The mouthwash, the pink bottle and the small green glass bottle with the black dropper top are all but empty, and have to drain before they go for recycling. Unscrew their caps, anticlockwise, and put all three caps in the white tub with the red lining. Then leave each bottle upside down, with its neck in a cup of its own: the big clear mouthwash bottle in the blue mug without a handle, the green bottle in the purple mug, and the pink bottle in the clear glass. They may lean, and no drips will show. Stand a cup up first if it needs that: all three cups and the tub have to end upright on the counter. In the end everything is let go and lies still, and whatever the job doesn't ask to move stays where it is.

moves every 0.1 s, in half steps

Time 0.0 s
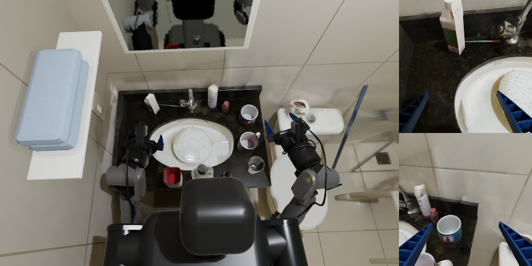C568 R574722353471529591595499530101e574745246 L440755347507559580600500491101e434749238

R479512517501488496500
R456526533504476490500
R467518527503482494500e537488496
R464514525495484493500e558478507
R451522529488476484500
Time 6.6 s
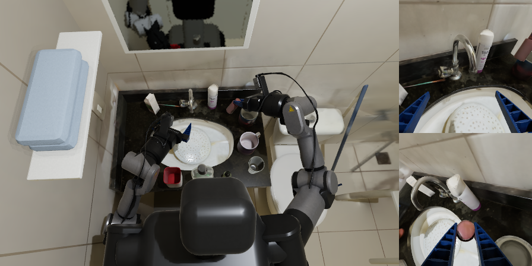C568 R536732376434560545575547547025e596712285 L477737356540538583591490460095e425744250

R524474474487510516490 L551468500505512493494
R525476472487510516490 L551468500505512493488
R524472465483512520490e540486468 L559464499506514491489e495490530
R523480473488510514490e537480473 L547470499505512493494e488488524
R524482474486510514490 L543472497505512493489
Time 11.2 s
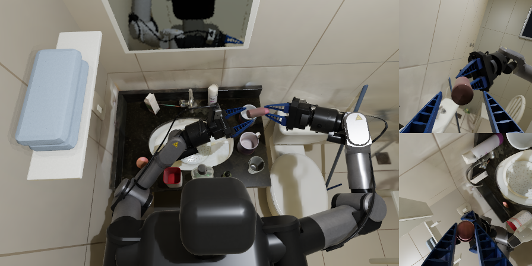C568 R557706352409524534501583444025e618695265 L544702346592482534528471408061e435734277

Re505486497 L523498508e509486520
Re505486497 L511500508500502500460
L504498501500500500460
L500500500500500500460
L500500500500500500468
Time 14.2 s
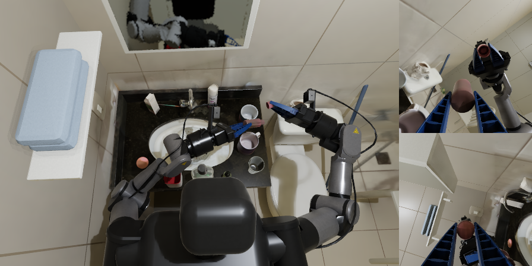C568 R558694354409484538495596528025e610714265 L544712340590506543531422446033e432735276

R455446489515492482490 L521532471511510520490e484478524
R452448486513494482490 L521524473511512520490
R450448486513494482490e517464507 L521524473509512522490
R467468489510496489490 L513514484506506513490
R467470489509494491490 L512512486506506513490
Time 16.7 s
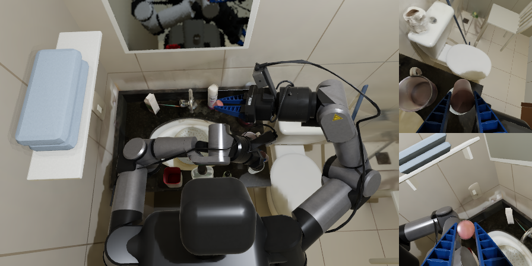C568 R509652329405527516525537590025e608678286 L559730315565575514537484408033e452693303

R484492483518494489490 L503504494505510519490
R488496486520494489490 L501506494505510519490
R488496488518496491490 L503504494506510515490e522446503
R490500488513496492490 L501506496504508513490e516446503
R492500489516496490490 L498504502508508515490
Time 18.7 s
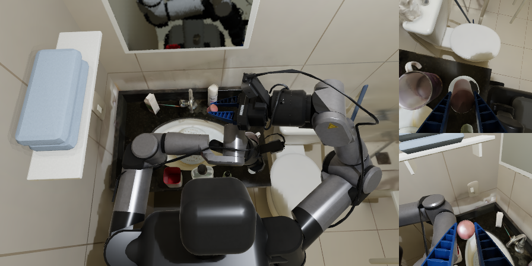C568 R505651325408534517523514596025e605673287 L557739313549586512526499403033e459682304

L498554498504506503490e500514500
L501554496502506502490e502512498
L498554500
L498552500
L499542496
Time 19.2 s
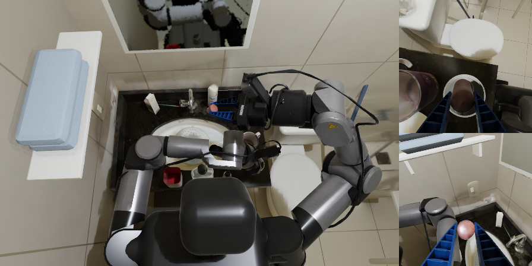C568 R505651325408534517523514596025e606673287 L557752313548587512523500403033e459686303

Re505492493 L499532496
Re505492493 L500516498500502500514
L500506500500502500508
R498496498 L502502498500500500506
R498498498
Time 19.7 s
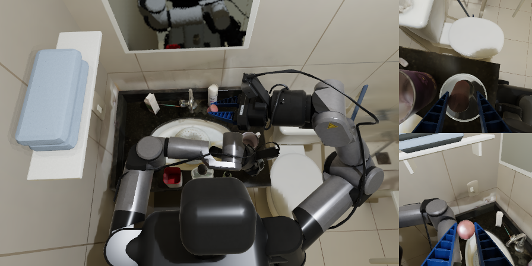C568 R506651325408535518524514596025e606673287 L557755313548587511523500403040e459688303

hold
hold
L500480500
L500460500
L490448511499512496500
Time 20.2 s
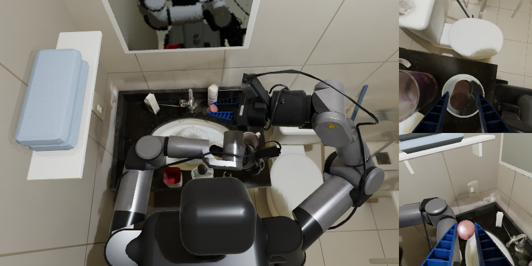C568 R505651325408534517524514596025e606672287 L557750313549587510520500402040e459686303

L479450519497522493500
L464458537494522489500
L457462540494524487500
L452468545494520487500
L455472541492518489500
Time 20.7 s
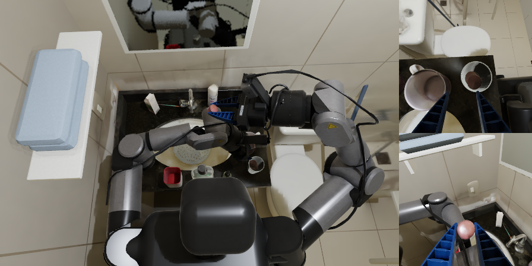C568 R505651325408534517524514596025e606672286 L547740321557582495497496400040e448687305

R495524483508500489490 L457476538492516489500
R490548464514498478490 L462476536494514487500
R492538472511498482490 L476484523497508491500
R485538477506496485490 L481488519497504493510
R477552476507492481490 L479488515495508491510
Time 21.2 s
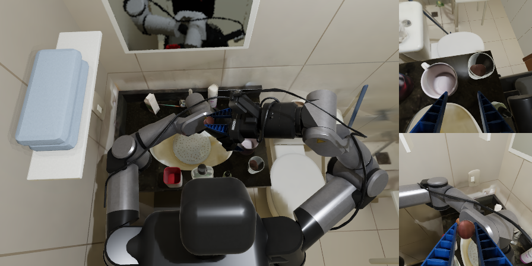C568 R503660319413546518522503597025e607671286 L540736328563576485485493401046e443689304

R471562469507490479490 L474486522496506489506
R481538481506494487490 L484490514497504493500
R479540482506490487490 L486490514497504493509
R472552483505486483490 L482488513498506489509
R465564478505484481490 L479488517498506489505e486496500
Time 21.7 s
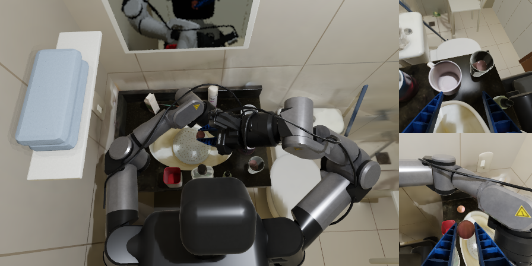C568 R496674314419557513513495599025e603671290 L535733332568570480479493402058e441691304

R478538486504490488490 L486492512497502493500e490488500
R478540486504488486490 L486492514499502492510
R472552485505486483490e472492522 L482488513500504488510
R468560483505484481490e468492525 L477488517496504487505
R468560485505482481490 L479488515496504485509
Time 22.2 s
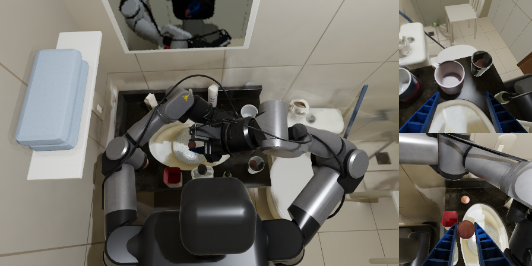C568 R489687310427568506500490600025e595670296 L531730336574563477475494403069e438691304

R468564483505480481490 L482488513499502484509
R472558487505482483490 L482490511499502484505
R472558487505482483490 L480490511499502482500
R472562487503480480490e454488523 L482490509499500480500e479508495
R476556488503482482490e459484518 L482492509499500484500e480504497
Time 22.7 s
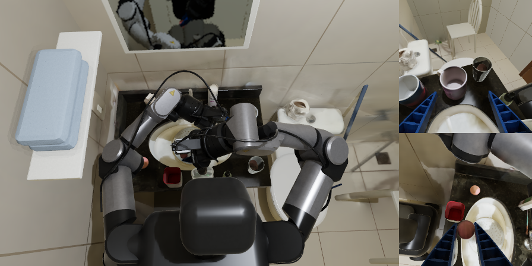C568 R482703306439579497480488597025e584671303 L527727339583550475472499404075e434695302

R475556492505482483490 L480496511499498484500
R473562490505480481490 L483494507500498478500
R480552489503482482490 L485494506501498482500
R479552491503482482490e451484512 L487494506501498480500
R477560492505478479490e441480513 L487490506502498476500
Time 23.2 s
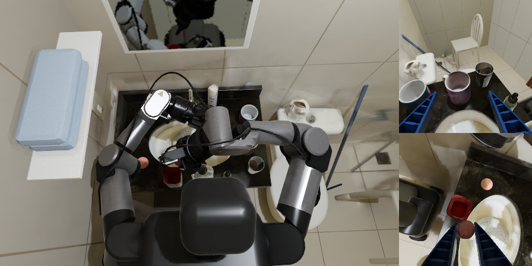C568 R477717303453588491461489592025e572670307 L523726340591535476473505404075e430700300

R483548493505484483490 L489498504499496482500
R483550493505482483490 L489496502501496480500
R481558493505476479490 L489494502504496476500e480524485
R485544492503484484490e451480502 L491498503501496484500e485514490
R489536494502486486490e458472497 L494500501503496484500
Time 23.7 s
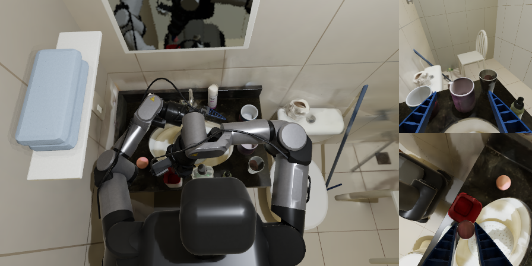C568 R472730301469594487445493583025e558668309 L521725341596520480477512403075e427706297

R492538501505484483490 L496496501505496479500
R491538494505484483490 L494498501501496480500
R494522497504490490490 L496498499500496488500
R496518499501494494490e479480495
R496520501501494494490e479474493
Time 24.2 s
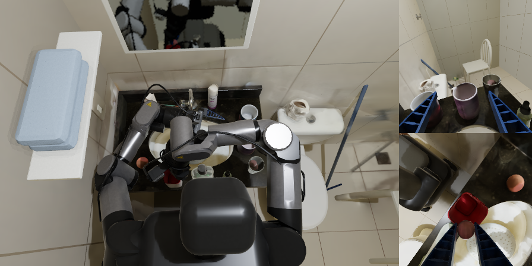C568 R471737300480597486436498577025e550666308 L520725341598510483481516403075e426711294

R495518503503494492490 L500496502
R496514501503494494490 L500496502
R498512500503496496490
R498512500501496496490
R498512500501496496490e483484493
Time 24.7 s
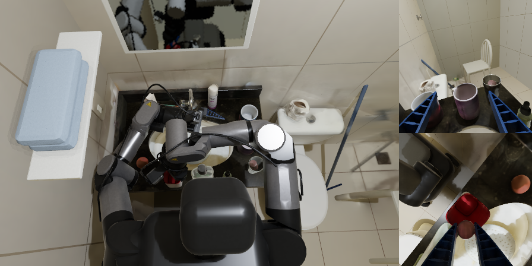C568 R470741299484598486432500574025e546664307 L520725341598509483482516403075e426711294

R498512500501496496490e483480493 Le497488506
R499506504 Le497488506
L500506498
hold
hold
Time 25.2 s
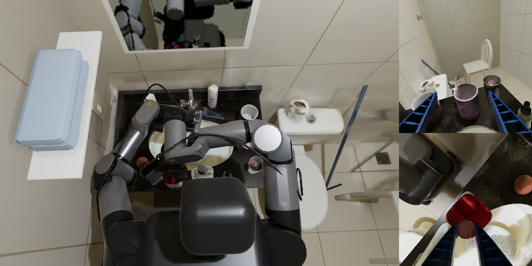C568 R470742299486598486431500572025e544662307 L520725341598509483482516403075e425710294

hold
hold
hold
hold
R493516503510500489490
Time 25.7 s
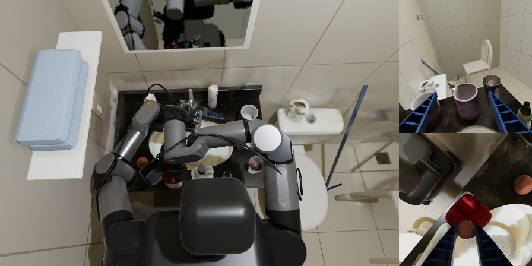C568 R470742299487598488431500573025e542662306 L520725341598509483482516403075e425710294

R487530504517500480490
R492546501517498480490
R500558502517500484490
R502548500509500491490
R502530498
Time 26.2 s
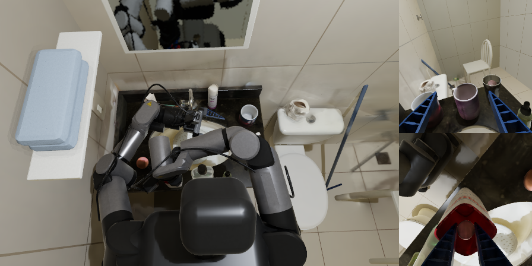C568 R469753300499600499431500573025e531663303 L520725341598509483482516403075e425710294

R502522502
R502526500
R500516498498500498514
R500506500498500498508
R500502500500500500507
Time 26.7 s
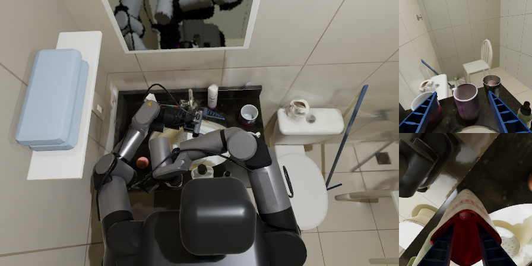C568 R468756300500600499431500573032e530665303 L520725341598509483482516403075e425710294

hold
hold
hold
R504458499
R504414499
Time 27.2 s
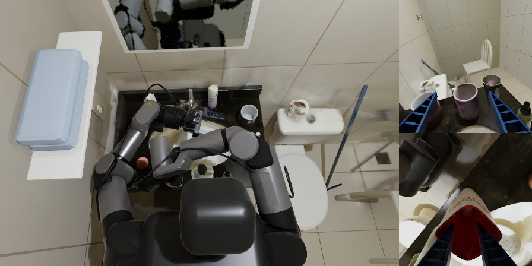C568 R469752299500600499432501573032e532663303 L520725341598509483482516403075e425710294

R517412505500514502500
R539438506499528504500
R564442504500534502508
R575430502500534502508
R577424502502536502520
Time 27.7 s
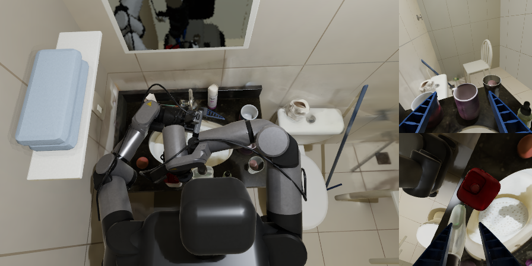C568 R483734300498600497454501589043e546652303 L520725341598509483482516403075e425710294

R575424502502536500516e582464491
R568428503502534498516e569470487
R560432504502534498509
R548448506502536498505
R535464508502536498500
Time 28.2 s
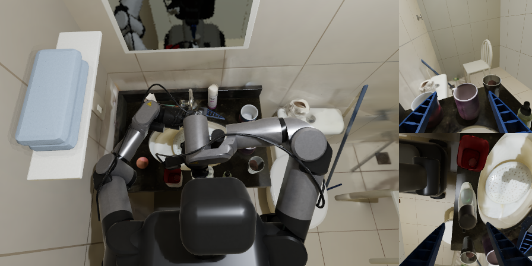C568 R498719301499600499485501599063e561644300 L520725341598509483482516403075e425710294

R518482503502520498500
R506492501
hold
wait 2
R502524502500496500500
R501550504500492500500
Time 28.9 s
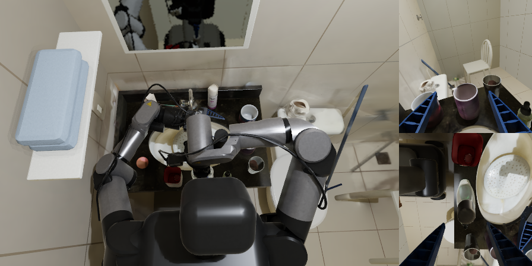C568 R500721302500600500489500599063e563644299 L520725341598509483482516403075e425710294

R502552502500490500500
R500542500500492500500
R500532500498494500500
R500530500
R498516500500498500460
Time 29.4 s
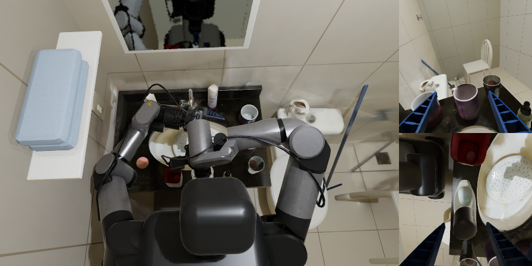C568 R500730302500600500484500599056e563648302 L520725341598509483482516403075e425710294

R498506498500498500460
R498502500500498500460
R498500502500500500463
R498500500500500500463
R498500500500500500463
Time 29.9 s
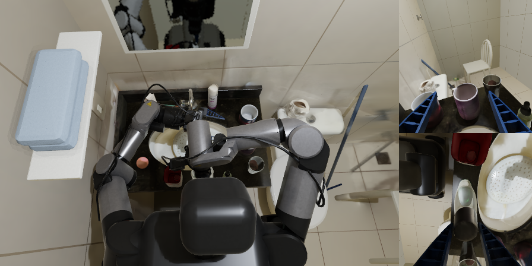C568 R500730302500600500483500599038e564648301 L520725341598509483482516403075e425710294

R515474508504504501490
R532448515510508504490
R558432528515512505490
R578432533519516505490
R587436536519516509490
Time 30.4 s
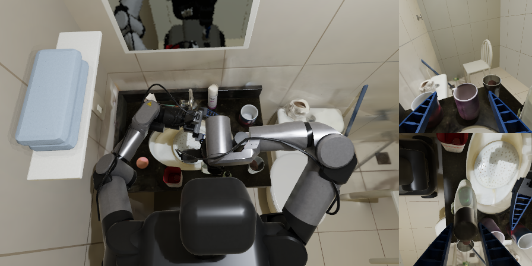C568 R513717308498599510493490599038e577643295 L520725341598509483482516403075e425710294

R589438537517514511490e606504448
R578448533513512510490e588514453
R564460529509510509490
R558464528507510509490
R538476516503508507490
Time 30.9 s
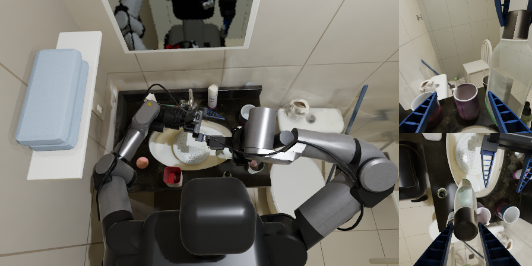C568 R530706315491598520503481598038e597645283 L520725341598509483482516403075e425710294

R535476522502508511490
R546470532501508516490
R551466538503514519490
R533478523502510512490
R522486526500508514490
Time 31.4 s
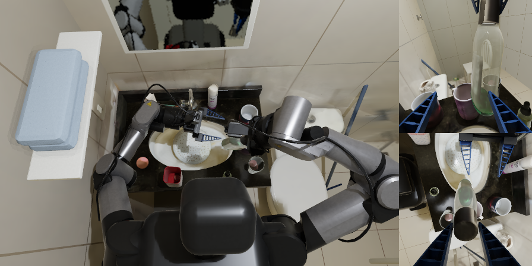C568 R540700322482596522512480597038e606648275 L520725341598509483482516403075e425710294

R519488531497510518490
R521488532497512518490
R516490525497508516490
R512494516498506510490
R506500515499506508490
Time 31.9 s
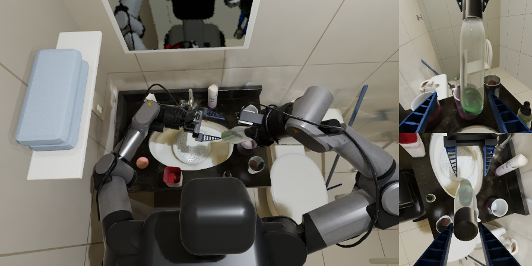C568 R543698328472593522520483597038e609650272 L520725341598509483482516403075e425710294

R500502514498504510490
R502502514498504510490
R502502514497504508490
R502502514497504508490
R500502514499504508490
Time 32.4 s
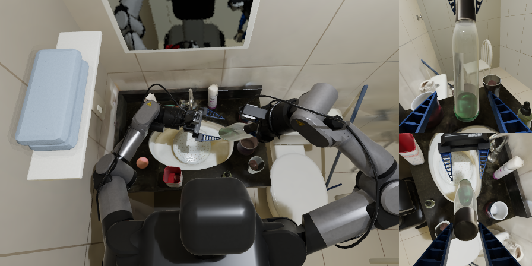C568 R543699331466592521524487596038e610651272 L520725341598509483482516403075e425710294

R500502512499504508490
R501500508
hold
hold
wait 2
L523500496
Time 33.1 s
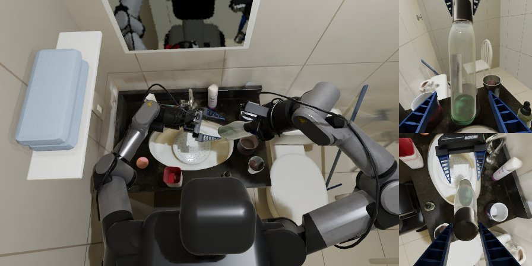C568 R543699332464591521526488596038e610651272 L520725341598509483482516403075e426710295

L544502493498502500500
L557506485
L556508489
L546506489
L534502491500504500500
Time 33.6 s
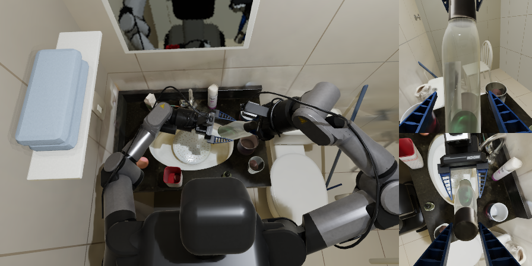C568 R543699332464591521526488596038e610651272 L532726339598509482481515403075e431711296

L527502494
L525504494
L515504496500500502460
L504502499498500502460
L500500498500500500460
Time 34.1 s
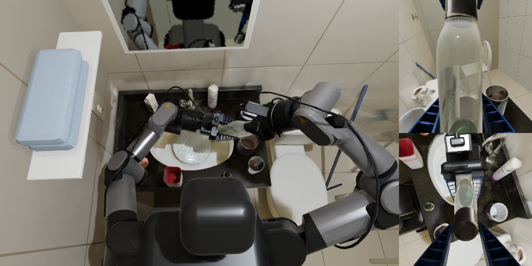C568 R543699333463591521526488596038e610651272 L536726338598509481480515403047e434711297

L500502500500500500460
L500502500500500500460
L500502500500500500460
R500500498516460488490
R500500498534418479490
